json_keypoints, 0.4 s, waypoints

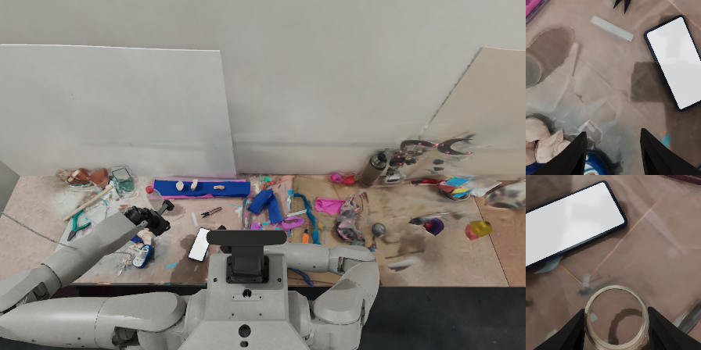R 376 129 74, 38 45 -81, 75 -66 -1, 47. L 422 393 169, 25 -22 -94, -66 -75 0, 42. Camera -93 -32 1436, 52 0 -85, 2 -100 1
{"right": {"points": [330.0, 75.0, 170.5, 350.5, 150.9, 73.9, 400.9, 106.9, 73.2]}, "left": {"points": [392.3, 419.1, 281.7, 402.1, 369.4, 168.6, 442.9, 416.1, 168.7]}}

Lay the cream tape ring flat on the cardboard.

{"right": {"points": [421.2, -45.4, 219.3, 446.0, 27.6, 122.4, 491.1, -13.8, 122.1]}, "left": {"points": [392.2, 419.2, 281.7, 401.5, 368.8, 168.6, 443.4, 416.7, 168.6]}}
